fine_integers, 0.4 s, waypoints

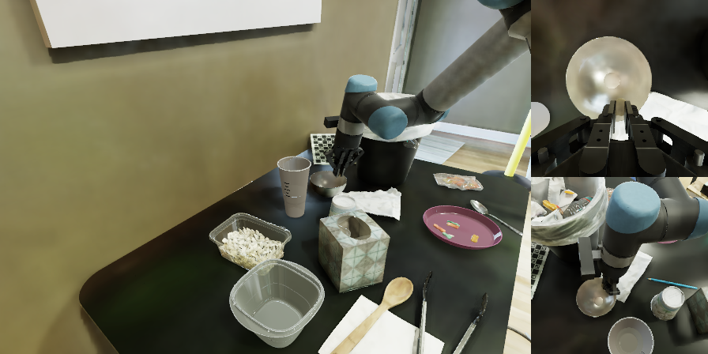R 658 -174 106, 20 -9 -98, -50 -87 -3, 10. Camera 207 598 553, 63 -62 -47, -71 -70 -4
65827,-17397,10620,29857,-8049,3444,1021

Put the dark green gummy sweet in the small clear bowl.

69618,-17452,3504,29862,-8070,3468,0
